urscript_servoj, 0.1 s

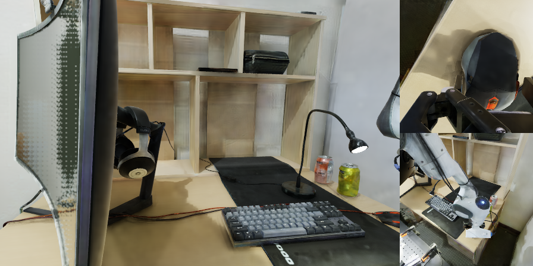R joints -18 28 -15 -131 48 151 -110, 435 -264 20, 14 19 -97, -58 81 7, 75. Camera 23 414 351, 97 -16 -15, -16 -99 1
servoj([-0.3091, 0.4877, -0.2601, -2.2812, 0.8301, 2.6275, -1.9271])
rq_move(39)

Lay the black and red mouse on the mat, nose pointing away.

servoj([-0.3090, 0.5031, -0.2609, -2.2697, 0.8280, 2.6295, -1.9245])
rq_move(155)
